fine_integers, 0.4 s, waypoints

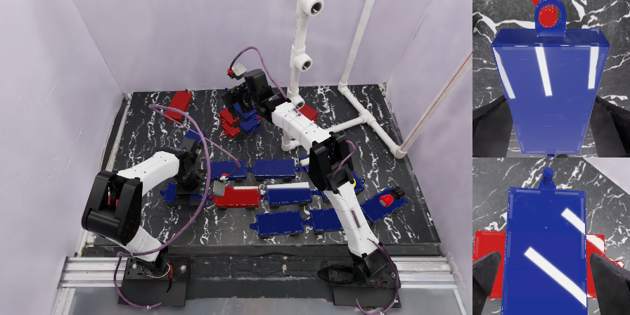R 563 71 148, 69 52 -50, 64 -76 9, 91. L 238 236 37, -1 -18 -98, -100 9 -1, 71. Camera -175 15 939, 53 6 -84, 4 -100 -5
56321,7110,14780,-23364,-9233,-13895,9113,23752,23623,3672,20343,-22192,1885,7066

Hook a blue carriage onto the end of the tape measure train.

56331,7118,15207,-23294,-9199,-14006,9164,23761,23653,3672,20345,-22196,1899,9180
